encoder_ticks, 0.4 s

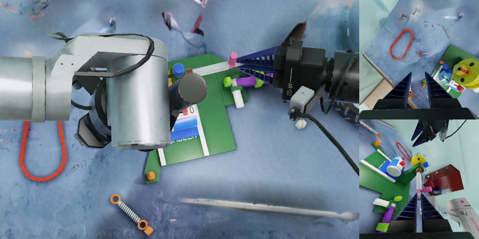R joints 123 -157 -110 -63 -176 61 93, 463 -137 129, 16 96 -23, 51 12 85, 12. L joints -110 46 -89 -107 94 89 -38, 345 106 139, 16 30 -94, 66 -74 -13, 38. Camera 155 -2 858, 27 -3 -96, -1 -100 3
3451,263,792,1329,44,2742,3106,12,800,2568,1035,826,3120,3055,1617,38

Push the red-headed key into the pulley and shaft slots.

3507,237,743,1345,21,2755,2960,0,827,2589,1024,864,3146,3032,1350,37
